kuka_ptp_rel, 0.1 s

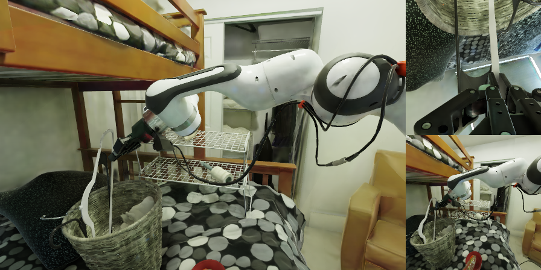R joints 10 44 26 -71 28 149 -41, 754 477 376, 30 71 -63, -76 58 30, 9. Camera 57 534 590, 84 -49 -22, -50 -86 0

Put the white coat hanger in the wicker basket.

PTP_REL {A1 0.54, A2 1.29, A3 -0.49, A4 1.82, A5 -0.60, A6 -1.01, A7 0.83}
GRIP(0.4)
